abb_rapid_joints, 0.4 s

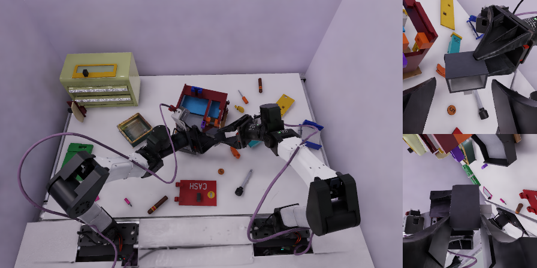R joints 11 77 47 -15 -40 81, 297 -107 184, 41 74 -53, -57 -24 -78, 37. L joints -43 94 41 47 17 -36, 292 -56 179, 50 -86 -9, -66 -45 61, 77. Camera -156 -6 958, 51 -3 -86, -4 -100 1
T_ROB_R: MoveAbsJ [10.9,76.7,47.5,-14.6,-40.4,80.8], vmax, fine, tool0;
T_ROB_R: g_MoveTo 37.4;
T_ROB_L: MoveAbsJ [-42.9,93.8,41.2,47.1,16.6,-35.8], vmax, fine, tool0;
T_ROB_L: g_MoveTo 76.9;

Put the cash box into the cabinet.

T_ROB_R: MoveAbsJ [10.9,76.6,47.2,-14.5,-39.9,81.0], vmax, fine, tool0;
T_ROB_R: g_MoveTo 0.0;
T_ROB_L: MoveAbsJ [-42.9,95.9,42.9,48.3,17.6,-35.4], vmax, fine, tool0;
T_ROB_L: g_MoveTo 77.3;
